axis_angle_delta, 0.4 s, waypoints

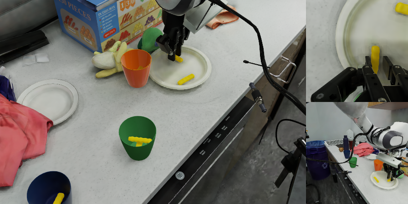R 613 -190 20, -3 1 -100, 19 98 0, 24. Camera 338 438 612, 31 -57 -76, -88 -48 0

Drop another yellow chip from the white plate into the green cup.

position: 0.1 -0.1 -0.5; rotation: -0.39 -0.92 0.10 1.6; gripper: 2.4
